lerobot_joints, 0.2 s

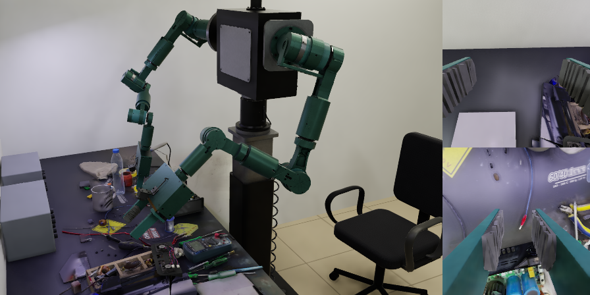R joints -58 69 23 -83 26 82 83, 376 -257 118, 18 -12 -98, -19 -98 8, 27. L joints 72 83 -88 -103 6 73 -16, 566 452 342, 76 -1 -65, -2 -100 -1, 80. Torso joints 161. Base. Camera 774 1423 900, -39 -85 -34, -91 42 0
{"right_j1.pos": -57.6, "right_j2.pos": 69.0, "right_j3.pos": 22.6, "right_j4.pos": -82.6, "right_j5.pos": 26.4, "right_j6.pos": 82.3, "right_j7.pos": 83.0, "right_grip.pos": 34, "left_j1.pos": 72.2, "left_j2.pos": 83.5, "left_j3.pos": -88.1, "left_j4.pos": -102.9, "left_j5.pos": 6.0, "left_j6.pos": 72.6, "left_j7.pos": -16.2, "left_grip.pos": 100, "t1.pos": 160.7, "forward.pos": 0.0, "left.pos": 0.0, "turn_left.pos": 0.0}

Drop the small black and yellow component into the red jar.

{"right_j1.pos": -59.7, "right_j2.pos": 74.0, "right_j3.pos": 31.5, "right_j4.pos": -75.8, "right_j5.pos": 30.9, "right_j6.pos": 82.7, "right_j7.pos": 74.9, "right_grip.pos": 34, "left_j1.pos": 72.2, "left_j2.pos": 83.5, "left_j3.pos": -88.1, "left_j4.pos": -102.9, "left_j5.pos": 6.0, "left_j6.pos": 72.6, "left_j7.pos": -16.2, "left_grip.pos": 100, "t1.pos": 160.7, "forward.pos": 0.0, "left.pos": 0.0, "turn_left.pos": 0.0}
